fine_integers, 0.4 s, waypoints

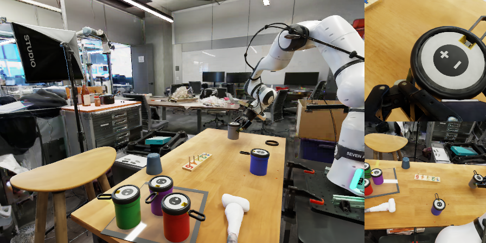R 508 -350 91, 57 43 -70, 61 -79 2, 75. Camera 251 832 426, 46 -86 -23, -88 -48 -1
50832,-35007,9096,-25478,-8821,-10825,7517

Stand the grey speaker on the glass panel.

54513,-17770,13283,-24429,-10428,-10119,3565
